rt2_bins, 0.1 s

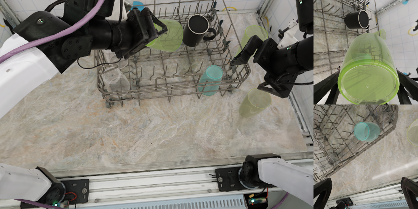R 220 -254 273, 36 27 -89, -50 -75 -43, 96. L 319 -24 315, 46 -70 -55, -12 -66 74, 70. Camera -48 -4 686, 44 -4 -90, -8 -100 0

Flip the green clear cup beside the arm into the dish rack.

0 126 123 122 120 126 133 0 128 131 124 138 133 129 134
